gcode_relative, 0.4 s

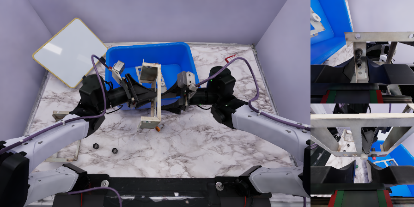R 257 7 196, -1 100 -10, 99 3 14, 38. L 275 43 209, 45 -89 -10, -14 -18 97, 37. Camera -24 32 715, 47 0 -89, 1 -100 1

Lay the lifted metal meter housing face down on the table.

T1 G91 G1 X0.7 Y2.8 Z0.4 A-0.1 B-0.1 C0.2 S37.9
T2 G91 G1 X-0.3 Y-0.1 Z0.0 A0.0 B0.0 C0.0 S0.0
